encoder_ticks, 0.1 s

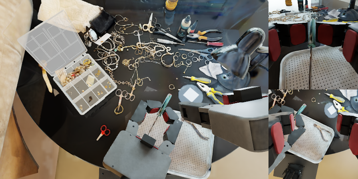R joints 58 90 -12 -96 -50 -74 -103, 363 -127 246, 30 6 -95, 17 -98 -1, 106. L joints -38 -105 160 -114 82 32 -30, 398 -41 80, 81 -48 -35, -52 -85 -4, 2. Camera 253 93 753, 30 -3 -95, -2 -100 3
2702,3072,1916,956,1479,1208,878,106,1617,848,3868,747,2982,2414,1701,2

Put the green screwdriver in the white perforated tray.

2702,3072,1916,956,1479,1208,878,106,1648,847,3863,752,3060,2409,1636,0
